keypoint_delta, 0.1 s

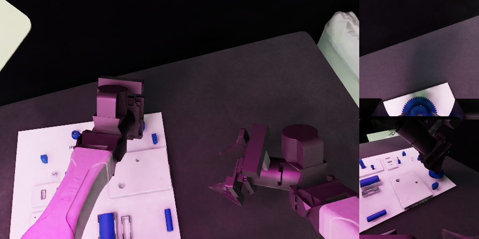R 93 661 217, -86 42 30, 33 0 94, 73. L -116 720 363, 10 68 73, 99 -1 -12, 30. Camera 769, 1 89 46, 100 -1 0

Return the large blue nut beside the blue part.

R500500500498500496502500504 L499508500470505499529504492
